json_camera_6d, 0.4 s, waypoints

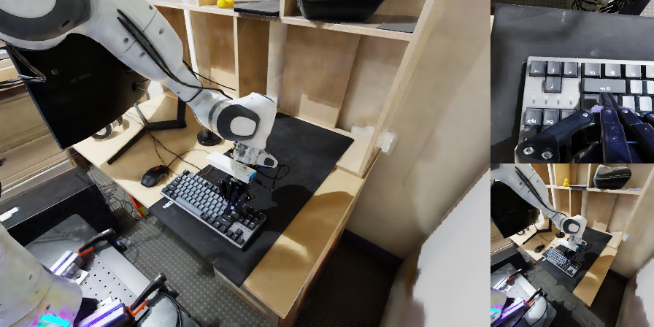R -49 143 729, -29 92 28, -81 -39 45, 0. Camera 643, -1 -76 -65
{"arm": {"position": [-0.049, 0.143, 0.729], "rotation": [-0.515, 0.095, -0.852, -0.807, -0.387, 0.445], "gripper": 0.000}}

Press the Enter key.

{"arm": {"position": [-0.050, 0.155, 0.734], "rotation": [-0.520, 0.078, -0.851, -0.803, -0.386, 0.455], "gripper": 0.000}}
